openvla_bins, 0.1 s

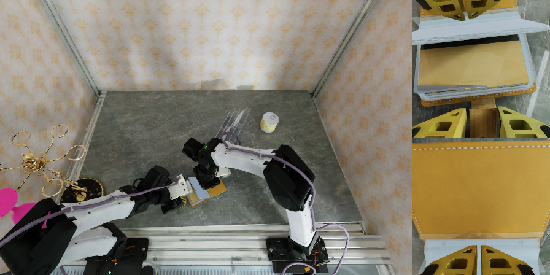R -10 189 851, -13 62 78, 47 73 -50, 0. L -90 231 828, 57 25 78, 37 77 -52, 20. Camera 829, 2 -56 -83

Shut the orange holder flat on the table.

128 128 128 128 128 128 0 128 128 128 128 128 128 20
